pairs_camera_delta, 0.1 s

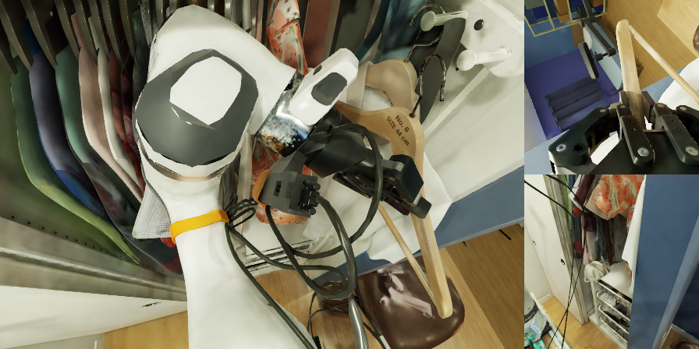R 192 40 314, 82 56 14, -18 2 98, 22. Camera 1036, 1 -48 -88

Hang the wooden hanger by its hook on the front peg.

position x=+0 y=-11 z=+0 rotation rx=+1.5 ry=+0.9 rz=+0.1 grip=-22
